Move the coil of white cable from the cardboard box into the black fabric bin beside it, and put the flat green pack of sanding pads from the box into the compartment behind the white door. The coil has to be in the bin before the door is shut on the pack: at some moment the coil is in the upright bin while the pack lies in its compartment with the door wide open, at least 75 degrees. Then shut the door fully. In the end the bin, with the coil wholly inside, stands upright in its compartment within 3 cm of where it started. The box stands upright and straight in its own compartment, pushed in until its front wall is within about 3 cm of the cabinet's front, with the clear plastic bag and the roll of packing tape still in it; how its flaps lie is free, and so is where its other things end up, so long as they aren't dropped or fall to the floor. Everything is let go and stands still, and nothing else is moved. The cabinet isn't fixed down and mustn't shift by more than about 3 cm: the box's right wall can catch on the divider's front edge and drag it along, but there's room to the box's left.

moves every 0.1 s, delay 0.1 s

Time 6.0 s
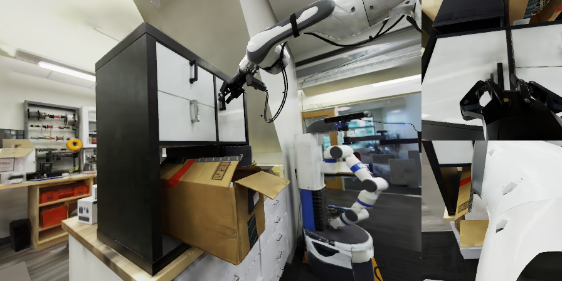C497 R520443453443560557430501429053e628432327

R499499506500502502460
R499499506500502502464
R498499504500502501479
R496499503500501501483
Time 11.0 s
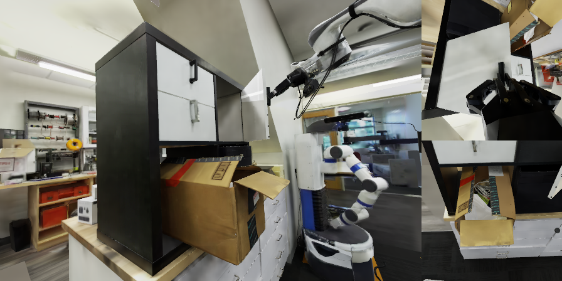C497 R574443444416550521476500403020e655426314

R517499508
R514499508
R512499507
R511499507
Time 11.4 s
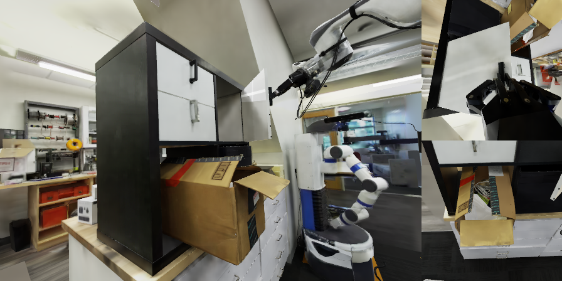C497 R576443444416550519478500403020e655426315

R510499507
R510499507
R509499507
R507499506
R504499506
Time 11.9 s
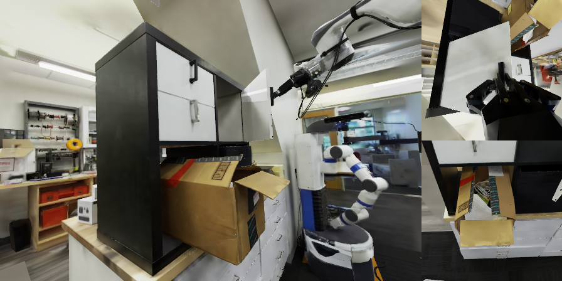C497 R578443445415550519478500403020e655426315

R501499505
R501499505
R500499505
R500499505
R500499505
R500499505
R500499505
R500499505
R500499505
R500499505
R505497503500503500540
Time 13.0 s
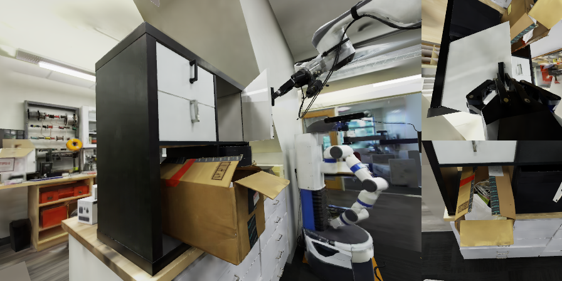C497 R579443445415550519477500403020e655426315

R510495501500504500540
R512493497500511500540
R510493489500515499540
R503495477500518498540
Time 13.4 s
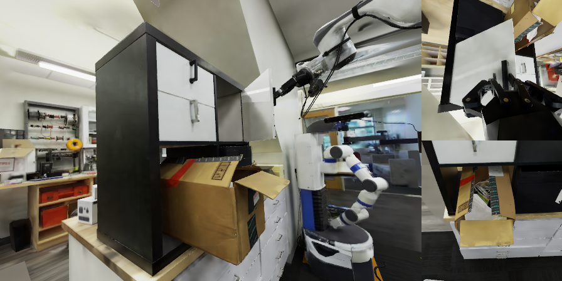C497 R582441449417549526470499405047e656426314

R497497465500519498536
R493500457500519499523
R491504456500520499511
R489507459500520498500
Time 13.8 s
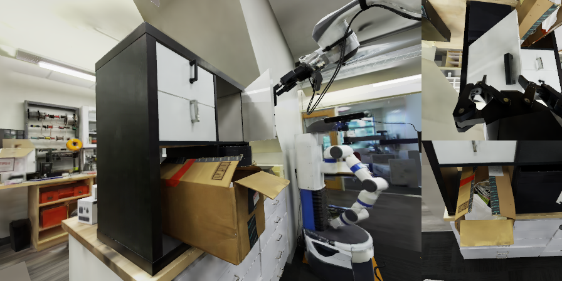C497 R583437450424549544449499414088e659426308

R487509464500520497500
R484510474500518496500
R482510483500517496500
R482510494501511495500
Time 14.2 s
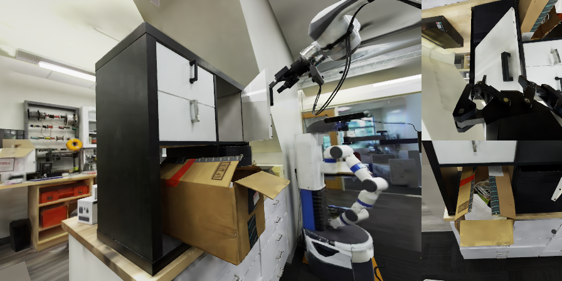C497 R579435446438548562428496431089e659426299

R483511504501506495500
R496512510501502495500
R507511513501499495500
R521507513502497495500
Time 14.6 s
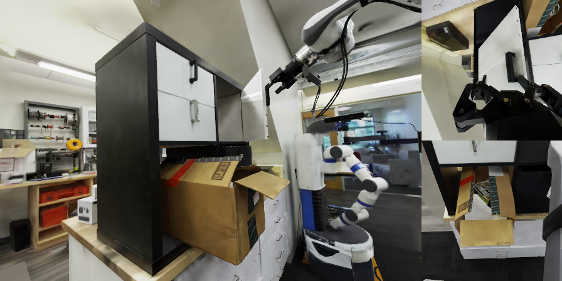C497 R577436449443549567422495437089e655425299

R532505513502495495500
R531505514502496496500
R535506517503496496500
R535506519503496497500
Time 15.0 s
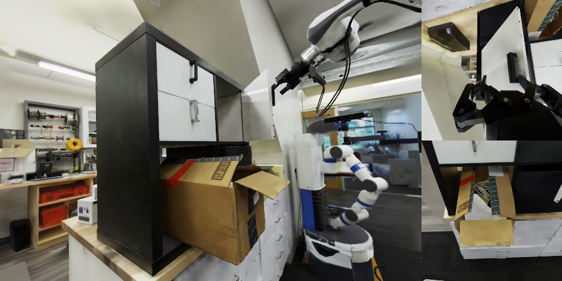C497 R586436451442550564424496435089e657425300

R529506519503496497500
R528506521503495497500
R524506522502493497500
R516506520502492497500
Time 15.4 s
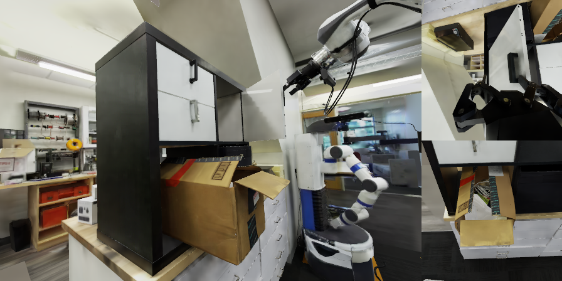C497 R601436456441549564425497434089e659426301

R515506522501492497500
R515506523501492497500
R510506521501492497500
R511506524501491497500
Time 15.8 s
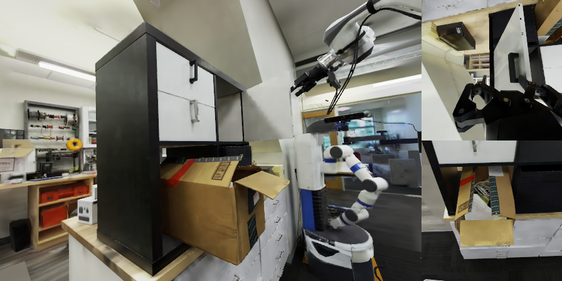C497 R612436463439549563427497431089e659426307

R512506526501491497500
R505506520501492497500
R505506518501492496500
R504506514500492497500
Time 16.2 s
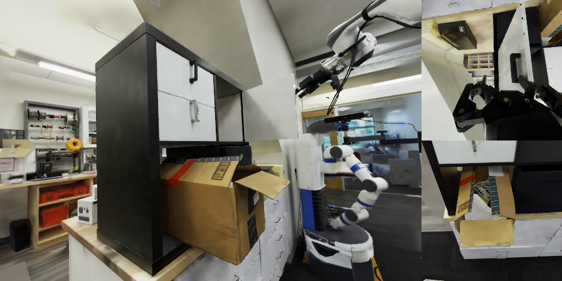C497 R620436470437548561430498429089e657426314

R506506500500493497500
R510506489500494497500
R510505479500494498500
R504505476500494499500
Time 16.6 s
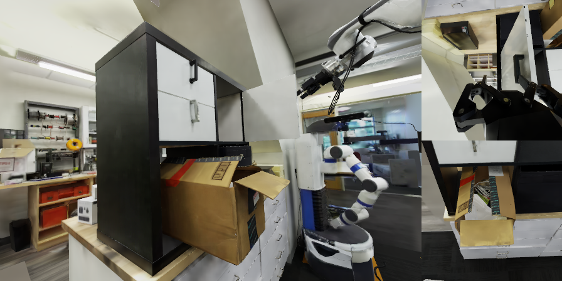C497 R626436475437549560431499428089e655426319

R502504472500494499500
R499504470500494499500
R498506467500493499500
R498509466499493499500
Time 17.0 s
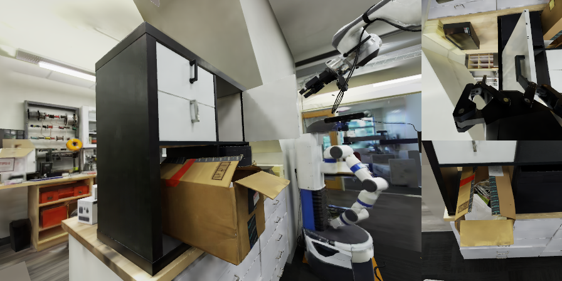C497 R630435474437549560431499428089e656426318

R497511466499493498500
R497512466499493498500
R496513467499494498500
R496513467499494498500
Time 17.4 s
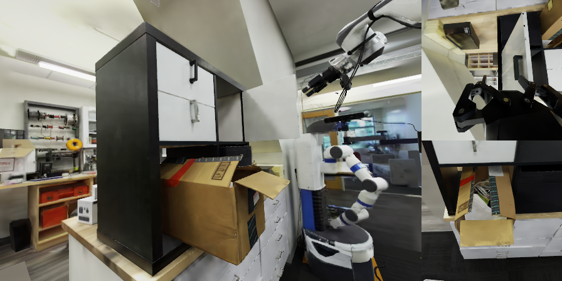C497 R633434472436548560431499428089e657426316

R495513468499494497500
R493513471499494497500
R490512473499493497500
R489513475499493498500
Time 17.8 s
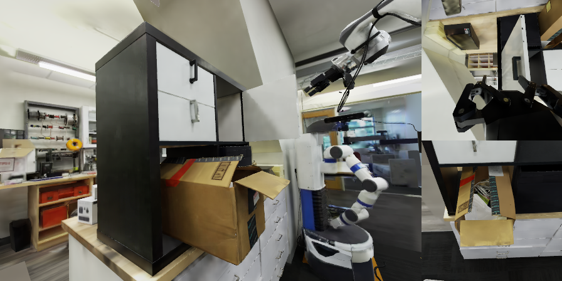C497 R634434470436548560431499428089e658426314

R489513475499494497500
R489513476499494497500
R490510477499495498500
R491507481500496500500
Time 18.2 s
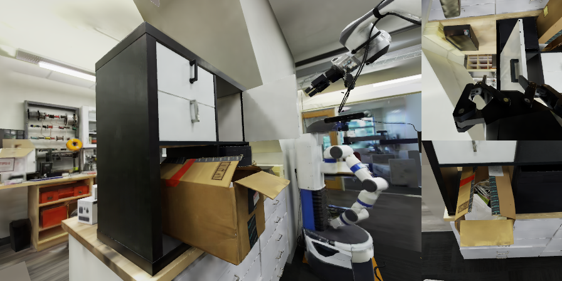C497 R633436467436550558433500426089e659426313

R495504487
R498503493
R500502498
R501500503
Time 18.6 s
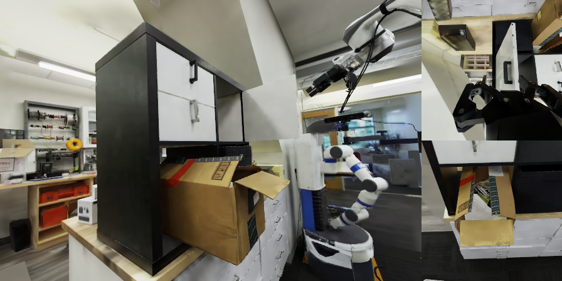C497 R631438462434550556436500424089e661426309

R501500506
R501499506
R501499506
R502500505
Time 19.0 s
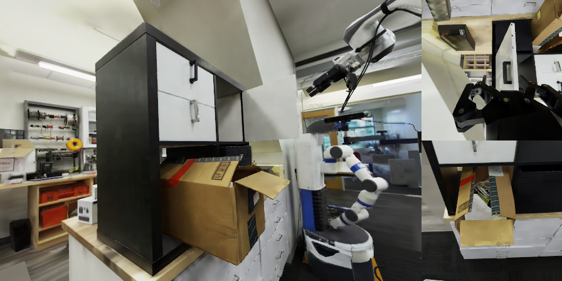C497 R631437462434549556435500424089e662426308

R502500505
R501501504
R501501504
R501501504
R489501495
R477501485
R475500482
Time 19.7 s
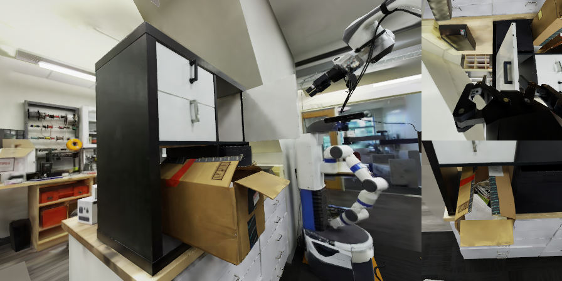C497 R631438463434550557435501424089e662426308

R466499485
R463498489
R462498501
R463499513
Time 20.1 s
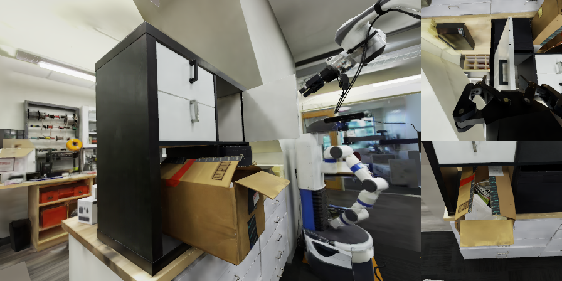C497 R621438462435550557435502424089e660426308

R480500523
R497500533
R511497538
R519495538
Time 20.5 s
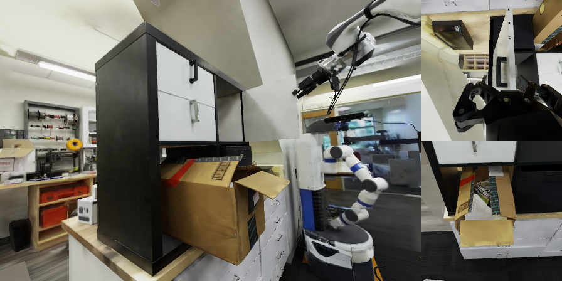C497 R616439467435551557434501424089e658426312

R519494534
R519494531
R513494522
R507494515
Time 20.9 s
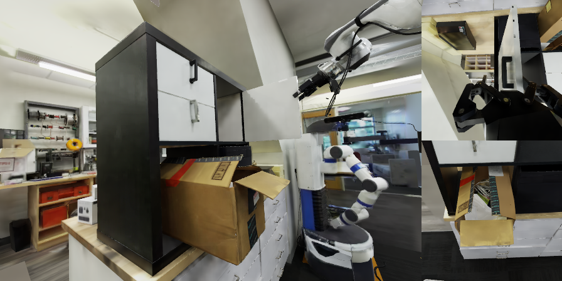C497 R621439475436551557434500425089e654427320

R510494501
R514494490500497502500
R518494483500497502500
R516493483500497503500
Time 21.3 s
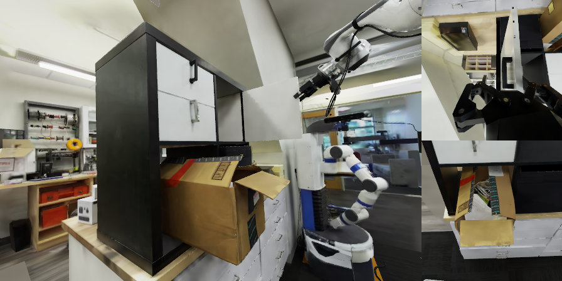C497 R624440477436552557433501425089e653427323

R514493480500498503500
R512494479500497503500
R510496477500497502500
R510498477500497502500
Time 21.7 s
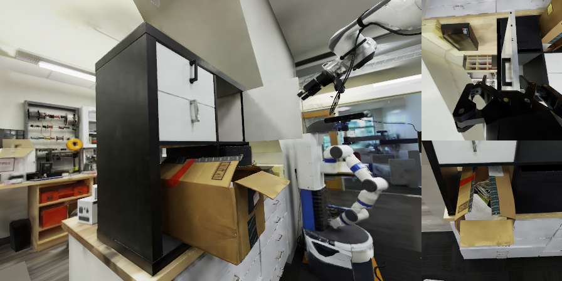C497 R628438476436551558433500426089e654427321

R509499477500497502500
R508500477500497501500
R508500477500497501500
R508499478500497501500
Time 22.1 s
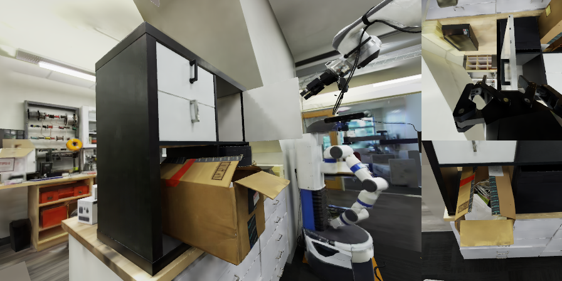C497 R631438474436551558433500426089e655427320

R505499480500497502500
R504499482500497501500
R502500484500497501500
R501500485500497501500
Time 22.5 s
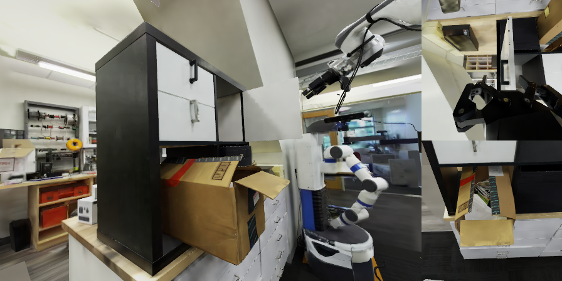C497 R632438472436551558433500426089e657426318

R501500485500497501500
R501500485500497501500
R501499487
R500498490
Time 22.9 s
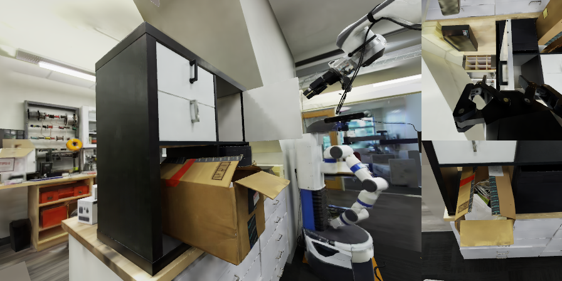C497 R632438471435551557434500425089e657426317

R499499494
R498500498
R498501501
R499501503
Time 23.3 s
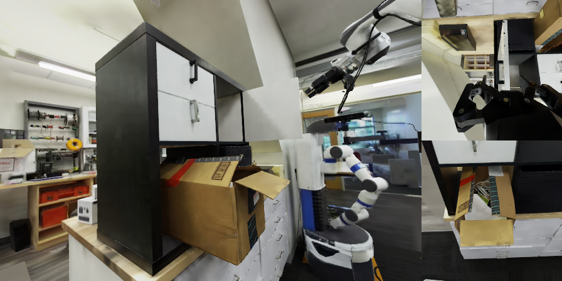C497 R632437467434550556435499424089e659426314

R501501504
R502501504
R502500504
R501500504
R501500504
R501500504
R501500504
R493503492502499494500
R484506479504498488500
R479505472505497487500
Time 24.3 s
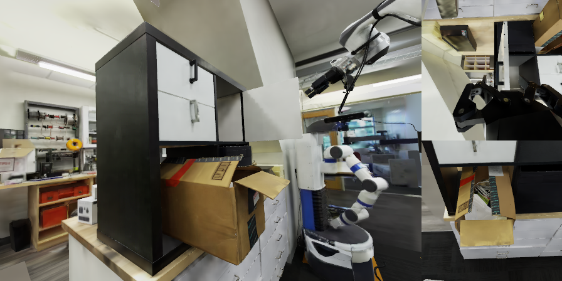C497 R632439467436552556436503423089e659426313

R472503460506495486500
R473503451506494486500
R477503452505495488500
R475507452506494487500
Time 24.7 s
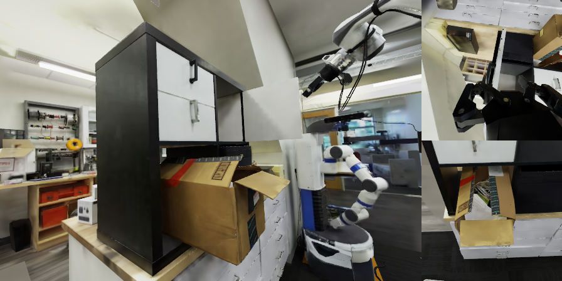C497 R625441460444560556441519421089e660426307

R473512455506493485500
R477512464505494488500
R473516469506492487500
R471519473507491486500
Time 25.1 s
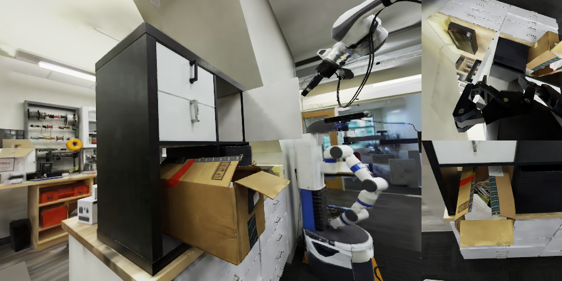C497 R617442451449565556451531419089e662426298

R478516480505492489500
R474519484506490488500
R472521488508487487500
R478517490506489490500
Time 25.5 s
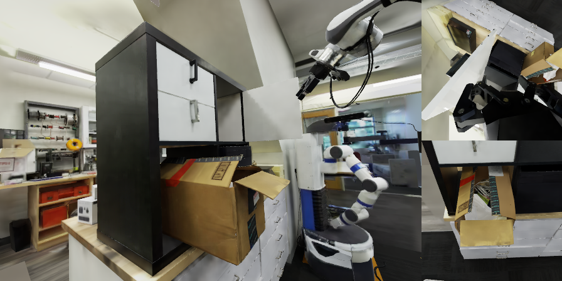C497 R609447446453569556462542417089e662426296

R473520494506488489500
R470522498507486488500
R474519500506488490500
R469523505506487490500
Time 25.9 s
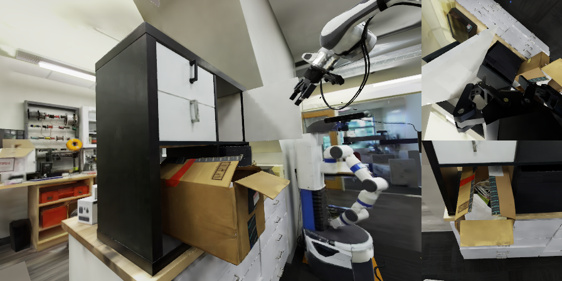C497 R601453444455571555481552417089e661426296

R467526509507486488500
R471522510506488490500
R468525512506487490500
R466526514506486489500
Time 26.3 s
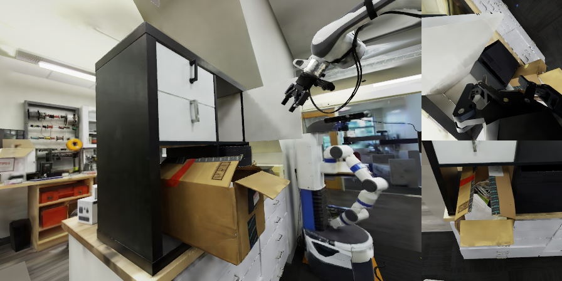C497 R592460446456572553498559419089e659426300

R468524514506487490500
R466526517505487490500
R465526520505487491500
R463526523506486491500
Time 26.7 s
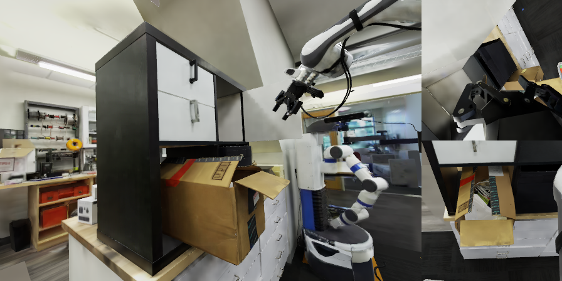C497 R583468448457574552516563424089e656425306

R472518520504490494500
R471518523503491495500
R470519524503490496500
R466522527503489496500
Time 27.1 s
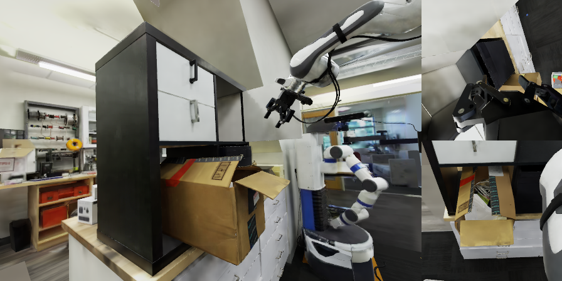C497 R576475452458575550529564428089e651425312

R471518524503491498500
R469520526503491498500
R467521527503491498500
R466522528503490497500
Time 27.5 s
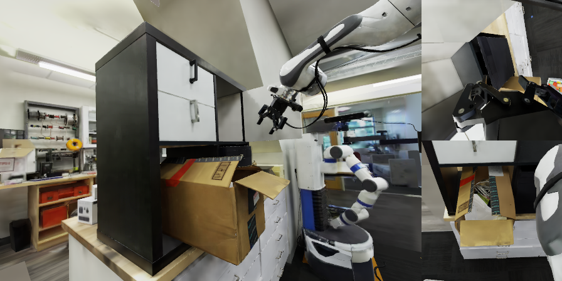C497 R568483457457576548540564435089e644427320

R470518525502492498500
R472517524502493498500
R475513522502494499500
R476511519502494500500
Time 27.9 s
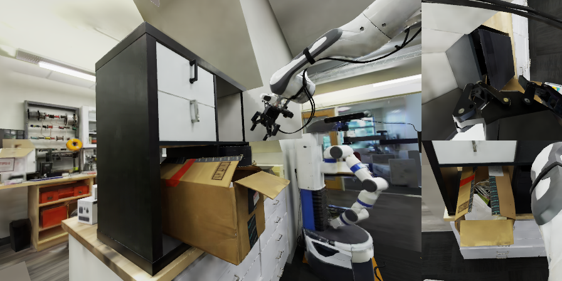C497 R561490463456577546549563440089e637429326

R478508516502495500500
R480507514501495501500
R482505512501496501500
R484504511501497501500
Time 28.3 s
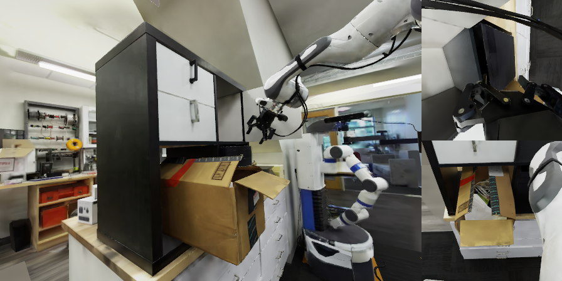C497 R557493466456577545553563444089e633431330

R486503510
R486503510500497502500
R487503510500497502500
R489502509
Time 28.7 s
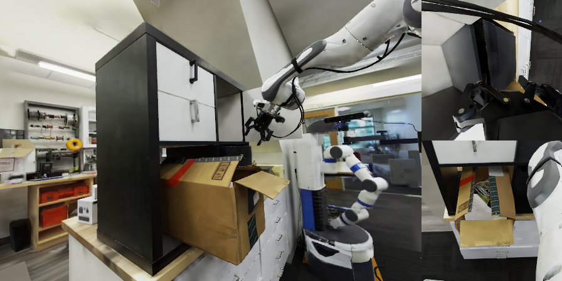C497 R554495468455577545556563446089e631433333

R491501508
R492500506
R493499505
R494498504
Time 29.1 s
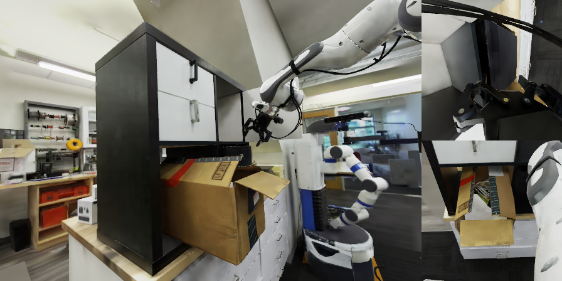C497 R553496469455577545557563447089e630433334

R494498504
R495499504
R497500503
R498501502
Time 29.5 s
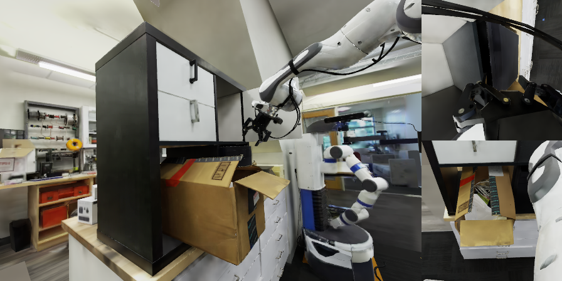C497 R552496470453577544555564447089e629434334

hold
hold
hold
R501499498
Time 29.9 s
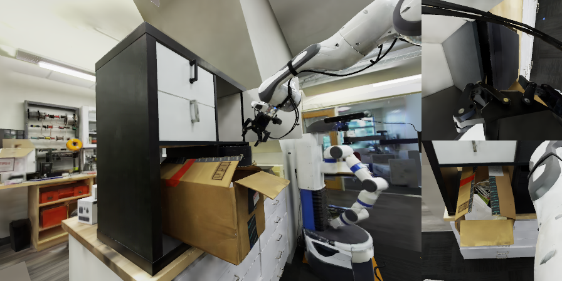C497 R551496470453577544555564447089e629434335

R501499498
R501499498
R501499498
R501499498
R501499498
R495509502499500498500
R488520506498500497500
R483527511497500496500
R480532516497501496500
R481531519498501496500
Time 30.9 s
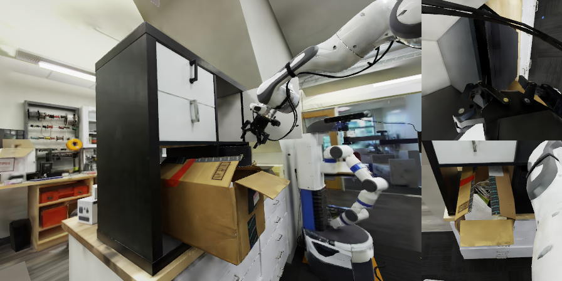C497 R549500470454579541557562446089e627436337

R483528519499502497500
R485525517499502497500
R486522516499503498500
R492518511499503498500
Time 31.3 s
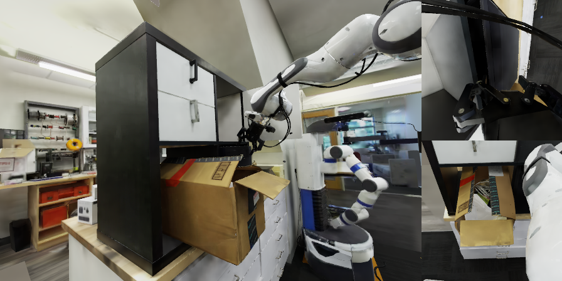C497 R544508473456581539559559445089e622440342

R497515508499502497500
R505512502498503497500
R511510496497504496500
R517511492496505495500
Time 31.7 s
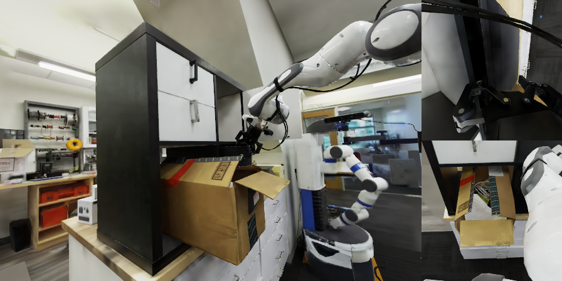C497 R543512474456581539559558445089e620442344

R522513488496506494500
R531514480494506492500
R539516473492507490500
R547516466491508490500
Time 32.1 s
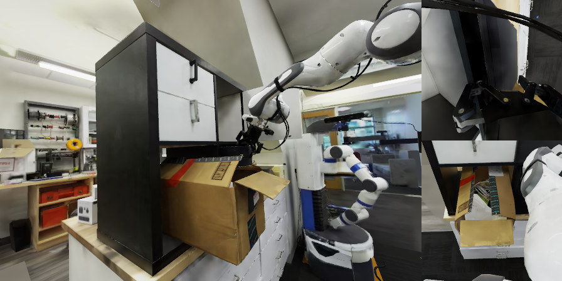C497 R545512474459583538559556442089e621441343

R550516461490508490500
R555515457491508491500
R558514454492508491500
R551514459494507493500
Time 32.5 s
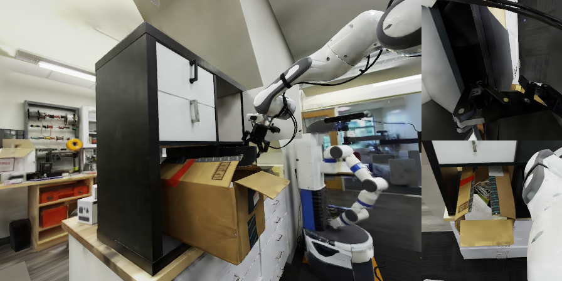C497 R554513467466588534559548435089e625438339

R551512457494507494500
R551511456495507495500
R544510460496507495500
R545508458496507496500
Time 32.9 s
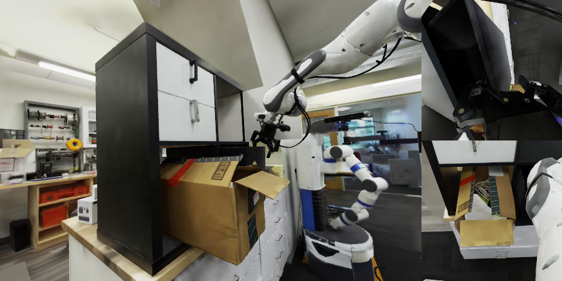C497 R565514460471590532558543431089e631433333

R547507456496507496500
R538506463497506497500
R535504464497506497500
R533503466498506497500
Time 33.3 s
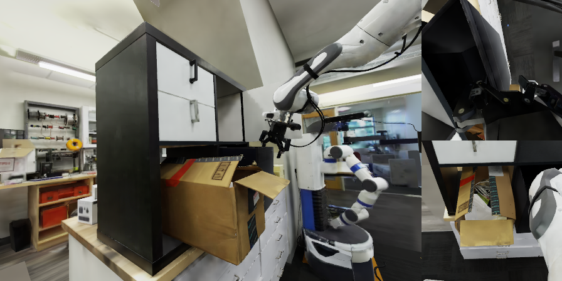C497 R574515454475592531555540427089e636430328

R522500475498505497465
R512496483499503498465
R509473488502501501465
R510456487504500502481
